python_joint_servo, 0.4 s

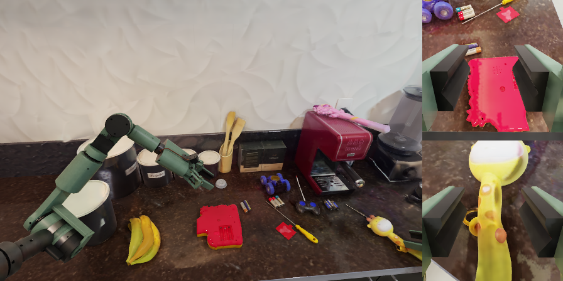R joints 74 -66 -29 -81 84 88 -75, 480 -659 55, 65 46 -61, 58 -81 0, 43. L joints 30 89 -68 -80 -65 87 30, 607 5 212, -1 -74 -67, -100 1 0, 35. Torso joints 643. Base. Camera 98 -2 690, 85 0 -53, -1 -100 -1
right.servo_j([1.296, -1.160, -0.510, -1.405, 1.469, 1.537, -1.312])
right.gripper.move(0.043)
left.servo_j([0.519, 1.561, -1.189, -1.404, -1.140, 1.514, 0.527])
left.gripper.move(0.035)
torso.move(0.643)
base.move(0.000, 0.000, 0.000)

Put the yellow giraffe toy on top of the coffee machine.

right.servo_j([1.335, -1.189, -0.548, -1.365, 1.431, 1.499, -1.352])
right.gripper.move(0.041)
left.gripper.move(0.034)
